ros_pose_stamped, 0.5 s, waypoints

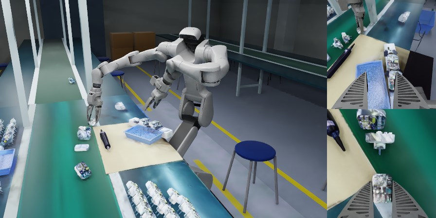R 220 -564 45, 22 -2 -98, 46 -88 12, 51. L 71 -150 197, 0 -57 -82, -100 8 -6, 75. Base. Camera 1379 1071 840, -72 -61 -34, -65 76 0
right_pose: {position: {x: 0.2203, y: -0.5636, z: 0.0454}, orientation: {x: 0.963, y: 0.244, z: 0.106, w: 0.035}}
right_gripper: {position: 0.0509}
left_pose: {position: {x: 0.0712, y: -0.1498, z: 0.1971}, orientation: {x: 0.642, y: -0.705, z: 0.224, w: 0.201}}
left_gripper: {position: 0.0751}
base: {forward: 0.0000, left: 0.0000, turn_left: 0.000}

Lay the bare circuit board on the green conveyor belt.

right_pose: {position: {x: 0.2670, y: -0.5819, z: 0.0316}, orientation: {x: 0.980, y: 0.161, z: 0.119, w: -0.019}}
right_gripper: {position: 0.0450}
left_pose: {position: {x: 0.0710, y: -0.1498, z: 0.1970}, orientation: {x: 0.643, y: -0.704, z: 0.224, w: 0.201}}
left_gripper: {position: 0.0755}
base: {forward: -0.0001, left: -0.0001, turn_left: 0.000}
